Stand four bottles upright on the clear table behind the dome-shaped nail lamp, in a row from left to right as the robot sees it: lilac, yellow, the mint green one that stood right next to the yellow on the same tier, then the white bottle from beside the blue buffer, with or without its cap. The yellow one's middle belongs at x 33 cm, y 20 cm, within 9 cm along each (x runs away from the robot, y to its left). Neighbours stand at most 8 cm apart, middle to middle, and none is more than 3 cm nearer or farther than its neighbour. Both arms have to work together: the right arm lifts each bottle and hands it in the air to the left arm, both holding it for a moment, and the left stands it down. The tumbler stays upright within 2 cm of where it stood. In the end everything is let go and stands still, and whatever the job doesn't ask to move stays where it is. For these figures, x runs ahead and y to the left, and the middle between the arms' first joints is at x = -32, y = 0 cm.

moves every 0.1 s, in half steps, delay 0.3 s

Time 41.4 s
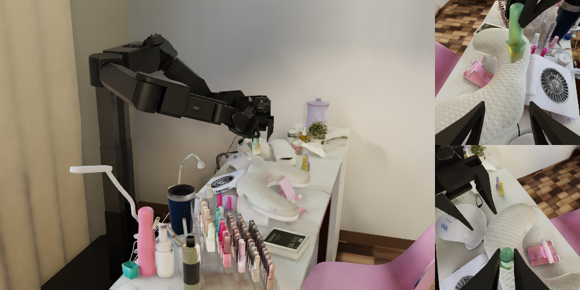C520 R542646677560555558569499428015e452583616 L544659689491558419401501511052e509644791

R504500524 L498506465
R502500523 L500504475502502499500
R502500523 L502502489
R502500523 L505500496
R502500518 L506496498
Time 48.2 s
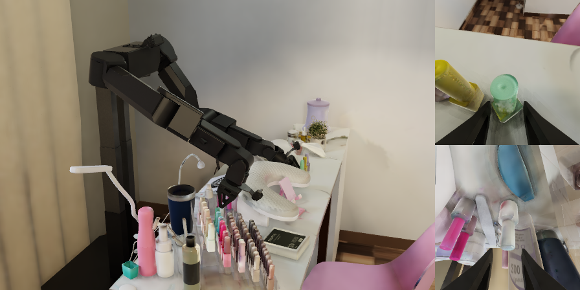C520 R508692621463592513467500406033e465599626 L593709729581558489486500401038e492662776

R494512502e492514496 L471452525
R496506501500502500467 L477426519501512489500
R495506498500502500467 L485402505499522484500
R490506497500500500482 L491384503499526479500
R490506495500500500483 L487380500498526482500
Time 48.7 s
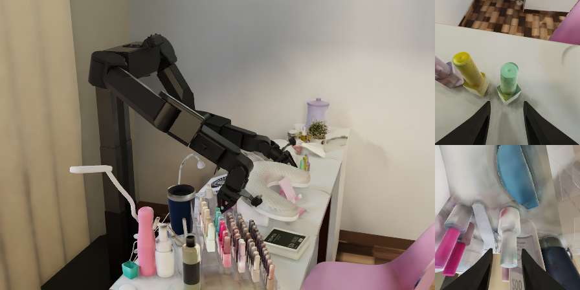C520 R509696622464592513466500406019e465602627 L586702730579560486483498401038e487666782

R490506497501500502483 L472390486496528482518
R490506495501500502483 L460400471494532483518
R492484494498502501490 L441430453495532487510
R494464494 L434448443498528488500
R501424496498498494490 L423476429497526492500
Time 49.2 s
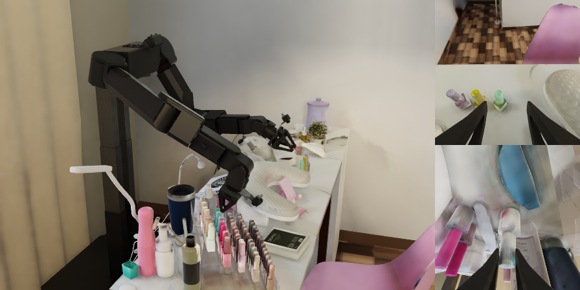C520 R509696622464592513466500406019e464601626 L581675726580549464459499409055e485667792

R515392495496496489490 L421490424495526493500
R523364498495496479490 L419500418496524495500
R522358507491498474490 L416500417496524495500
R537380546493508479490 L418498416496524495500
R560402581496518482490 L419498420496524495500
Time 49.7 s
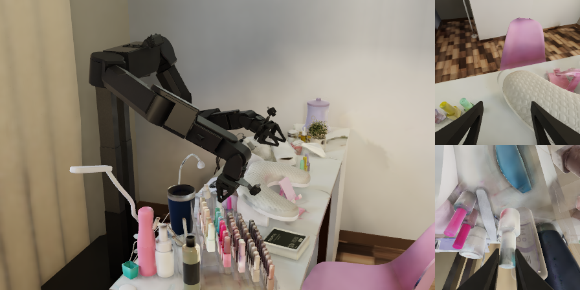C520 R509680620469594511464499407019e460592621 L565668710573542446441500419056e482669793

R579444619501524489490 L419500420496524495500
R590470638502524495490 L419500420496522495500
R597480640502526495490 L431502422497520497500
R593486627501534497490 L441502421497520497500
R584492613502536499490 L471506430499514498500
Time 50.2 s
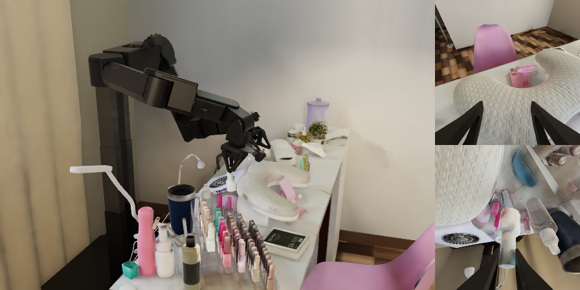C520 R520661637482598511444498417019e462581624 L546667689563536431426500432056e478671786

R585490610501534497490e569536588 L497512437502508499500
R566488587503526497490e550532570 L525508445
R549492568505518496490 L535502448
R525490529501510497490 L532506457e545470470
R515488514 L524510466e540472480
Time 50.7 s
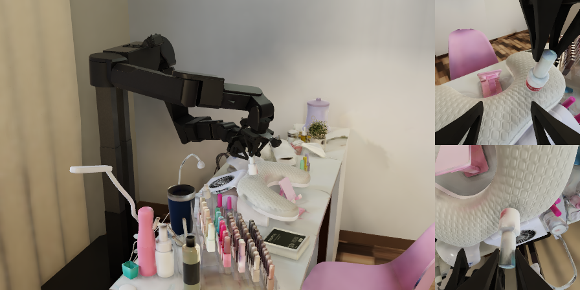C520 R539660664487598515422499437019e478586641 L540668672555533424420498441056e479671777

R508492510 L513508483506502498500
R508490510 L508508497
R506492511 L503506501
R506492511 L503504501
R505494509
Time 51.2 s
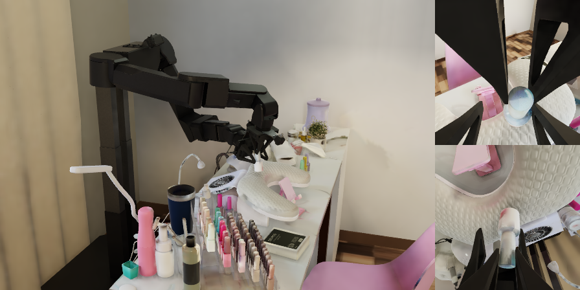C520 R542660666488598515419499441019e482588646 L545668665556534424419500441056e485666771

R504496505
R503496501
R502496499
R502496499
R502496499
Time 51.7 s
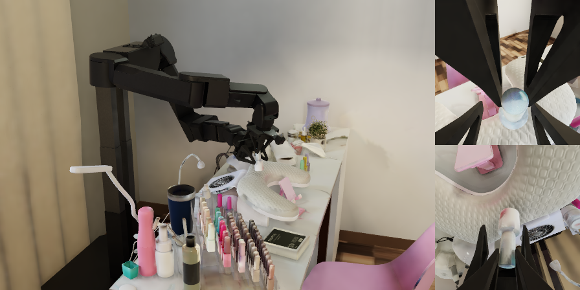C520 R542660667488598515419499441019e482588647 L544669665556534424419500441056e485666771

R502496499
hold
hold
hold
hold
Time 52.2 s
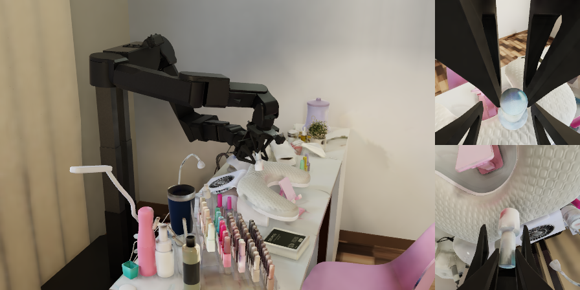C520 R542660667488598515419500441019e482588647 L545668665556534424419500441056e485666771

L500500500500500500460
L500500500500500500460
L500500500500500500460
L503500503500500500470
L503500503500500500471
L503500503500498500471
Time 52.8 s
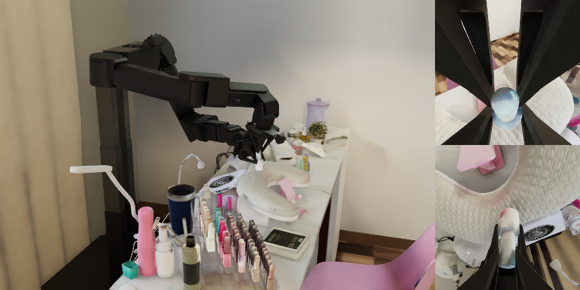C520 R542660667488598515420500441019e482588647 L544668664555534424419501442030e485666771

L503500503
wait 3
R500500500500500500521
R499498498501500502521
R505480490500500500518 L491500518
R512464479 L474500528
R494460453494492496500 L487496562e499510564
R474464426490486495500 L500500585503502503490e503508582
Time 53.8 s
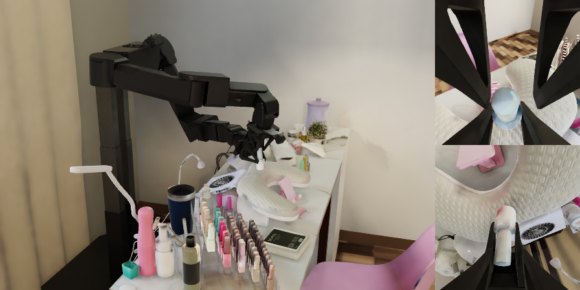C520 R543657667488598517419500441038e480585645 L545668667556534425420500440030e486666775

R460480421490488497500 L540496603509498501490
R461488429490490497500 L557488599505498502490
R475500471495490498500 L568488597506498504490
R486504490496494499500 L576488603508496504490
R494506496 L587482597506494500490
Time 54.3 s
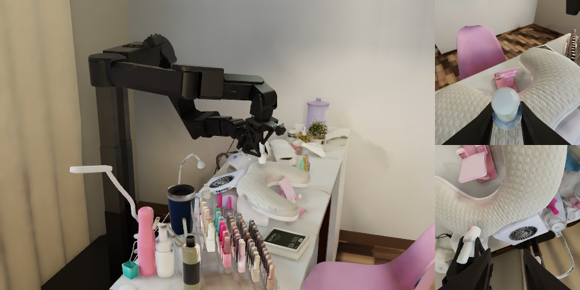C520 R539649655491599512424501435038e476580640 L550669686555540427420500440030e488665788

R496506495 L590488594507494502490
R496506495 L598508576508494506490
R495506493 L613518563511492507490
R494506496 L593552531508494506490
R494506496 L570582514506496504490
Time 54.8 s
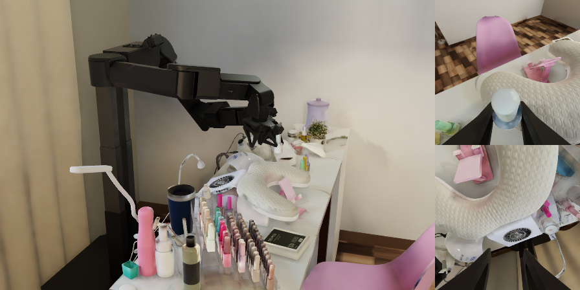C520 R538649654492599511425501434038e474579637 L573669711556548432423501437030e496657801

R496504495 L529624505507498508490
R498502494 L499638492507500508490
L483628482505502507490
L484620491502502506490
L487594498504502505490
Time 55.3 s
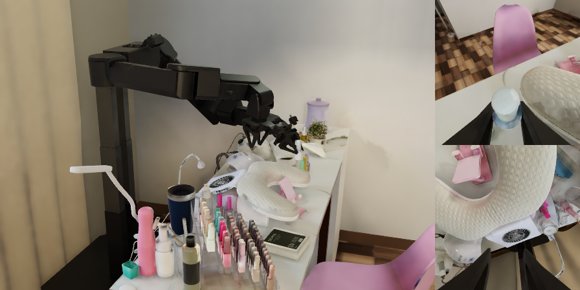C520 R538649653491599510426500433038e474579637 L587687716558549435425501433030e502652799

L491572503506502506490
L495538493
L499520484
L493516486
L491510486e496506489
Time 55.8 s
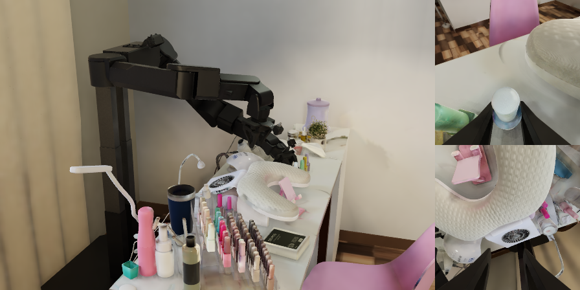C520 R538649653491599510426500433038e474579636 L587704717557551436426500433030e503652793

L489508487e495508491
L489508487
L490506489
L490506489
L490506489
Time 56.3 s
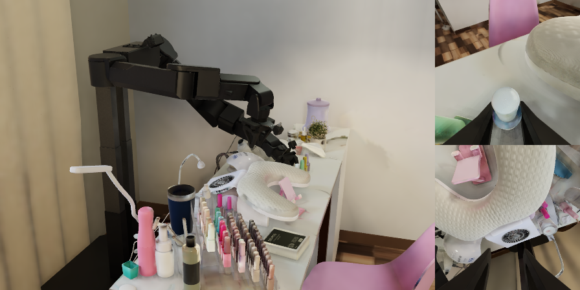C520 R538649653491599510426500433038e474579636 L587705716557551436425502434030e503652791

L492504490
L496500495
hold
hold
hold
L501500504500500500517
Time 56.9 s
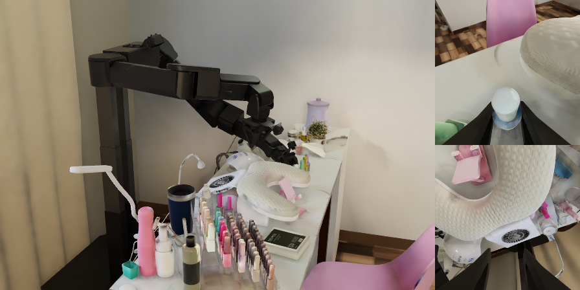C520 R538649653491599510426500433038e474579636 L586705714557551435424501435030e503652791

L501500504500498500517
L504500505500500500515
L504502505
L504486518
L498476532
L489440542
L477426550
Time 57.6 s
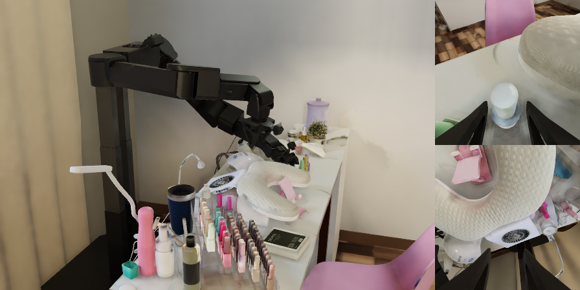C520 R538649653491599510426500433038e474579636 L586705715555552435424500435045e501653795

L469402540496500495500
L471382531495500493500
L479392518495502491500
L484418514495502491500
L491462510
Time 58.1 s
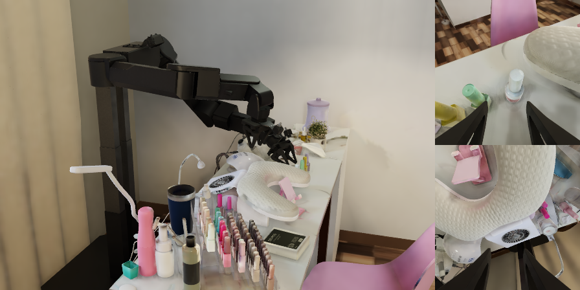C520 R538649653491599510426500433038e474579636 L580687726556553437425501434045e496656806

L493492509
L496502508
L500500506
L500500506
L501500508
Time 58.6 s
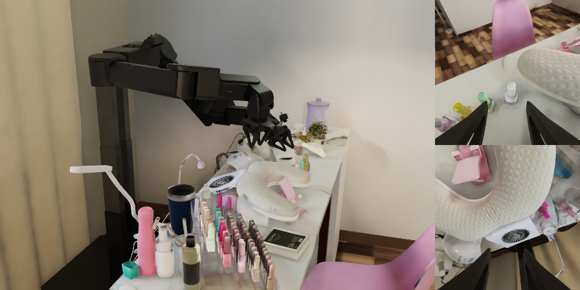C520 R538649653491599510426500433038e474579636 L578679727557551435424502435045e494656811

L501500508
L501502504
L500500500
hold
hold
hold
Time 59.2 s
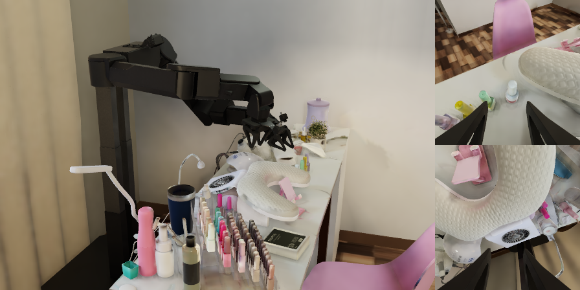C520 R538649653491599510426500433038e474579636 L578679728557551436425501434045e494656812

hold
hold
hold
hold
hold
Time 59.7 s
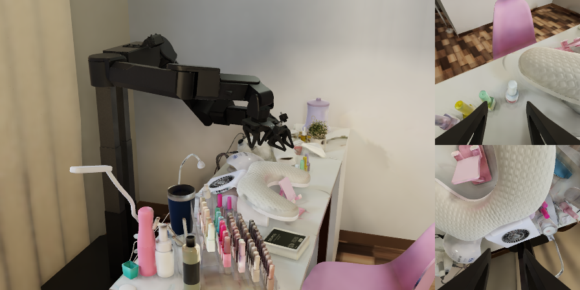C520 R538649653491599510426500433038e474579636 L578679728557551436425501434045e494656812

hold
hold
hold
hold
hold
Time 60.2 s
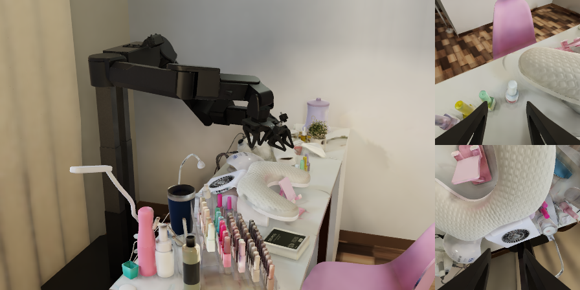C520 R538649653491599510426500433038e474579636 L578679728557551436425501434045e494656812

done
